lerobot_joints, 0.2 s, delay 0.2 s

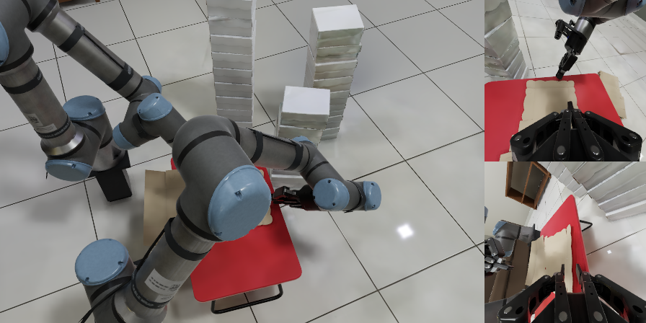R joints -79 -128 -94 -88 131 -72, 480 -108 32, -60 54 -58, 63 -12 -77, 28. L joints -112 -85 -147 -1 81 -13, 344 -77 134, 48 -37 -79, -28 -92 26, 0. Camera 189 -703 1088, 18 57 -80, 95 -31 0
{"right_j1.pos": -78.5, "right_j2.pos": -127.5, "right_j3.pos": -94.3, "right_j4.pos": -88.2, "right_j5.pos": 130.9, "right_j6.pos": -71.8, "right_grip.pos": 32, "left_j1.pos": -111.6, "left_j2.pos": -85.2, "left_j3.pos": -147.5, "left_j4.pos": -1.0, "left_j5.pos": 80.6, "left_j6.pos": -12.7, "left_grip.pos": 0}

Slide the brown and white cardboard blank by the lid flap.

{"right_j1.pos": -78.0, "right_j2.pos": -127.1, "right_j3.pos": -96.2, "right_j4.pos": -86.4, "right_j5.pos": 131.3, "right_j6.pos": -71.1, "right_grip.pos": 31, "left_j1.pos": -111.6, "left_j2.pos": -85.2, "left_j3.pos": -147.5, "left_j4.pos": -1.0, "left_j5.pos": 80.6, "left_j6.pos": -12.7, "left_grip.pos": 0}
